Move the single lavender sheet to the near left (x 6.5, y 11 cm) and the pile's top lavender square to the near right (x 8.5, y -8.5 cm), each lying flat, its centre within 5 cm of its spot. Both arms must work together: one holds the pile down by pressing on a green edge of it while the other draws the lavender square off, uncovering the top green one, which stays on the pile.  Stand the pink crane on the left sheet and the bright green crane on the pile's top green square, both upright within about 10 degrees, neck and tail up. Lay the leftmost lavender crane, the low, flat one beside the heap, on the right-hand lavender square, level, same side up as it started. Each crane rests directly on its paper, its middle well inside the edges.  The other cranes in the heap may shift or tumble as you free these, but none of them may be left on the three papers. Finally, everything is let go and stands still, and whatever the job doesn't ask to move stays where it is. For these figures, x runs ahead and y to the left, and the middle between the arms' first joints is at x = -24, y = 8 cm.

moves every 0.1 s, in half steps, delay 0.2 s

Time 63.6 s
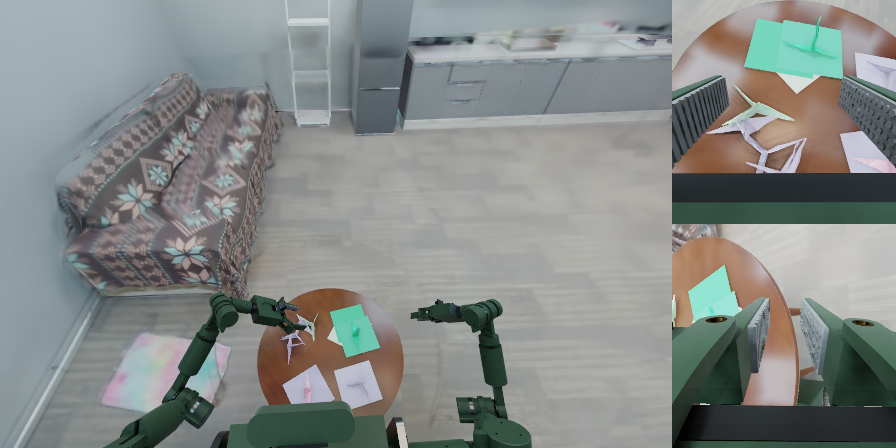C546 R580789398454582534587550497025e619763309 L469779391569570520538488408083e382758317

hold
hold
hold
hold
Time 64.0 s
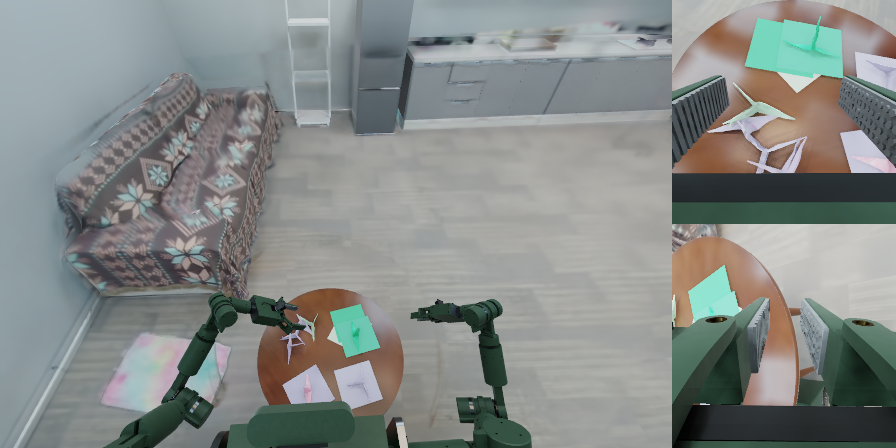C546 R580789398454582534587550497025e619763309 L468779391569570520538488408083e381758317

hold
hold
hold
hold
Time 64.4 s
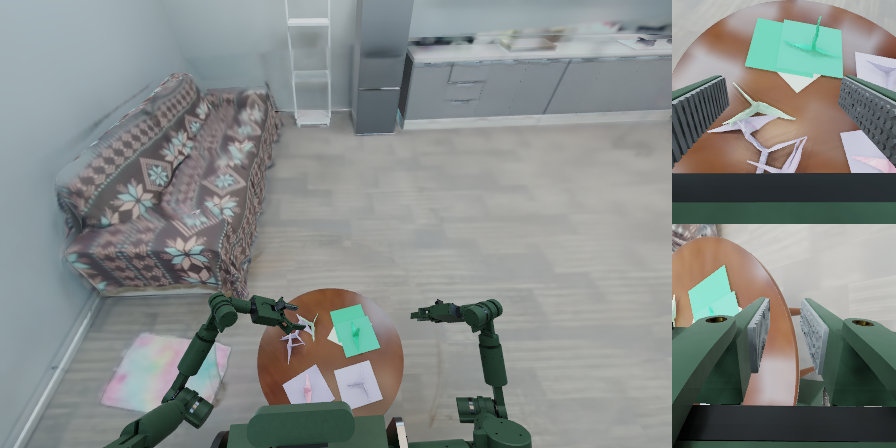C546 R580789398454582534587550497025e619763309 L468779391569570520538488408083e381758317

hold
hold
hold
hold
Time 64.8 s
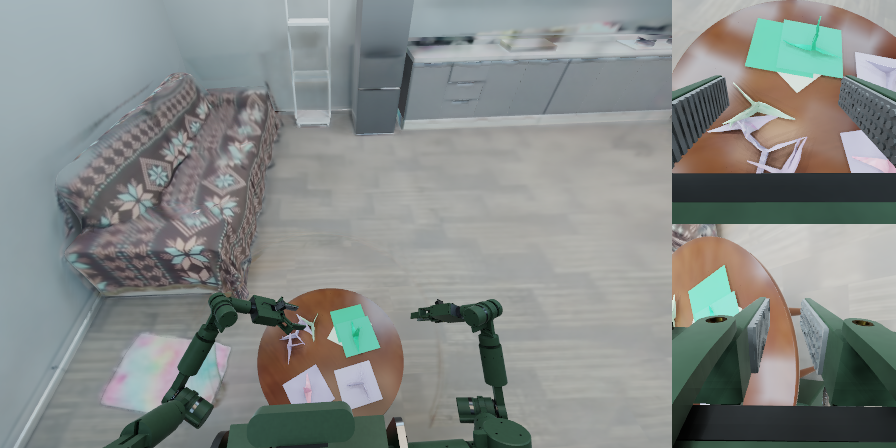C546 R580789398454582534587550497025e619763309 L468779391569570520538488408083e381758317

done
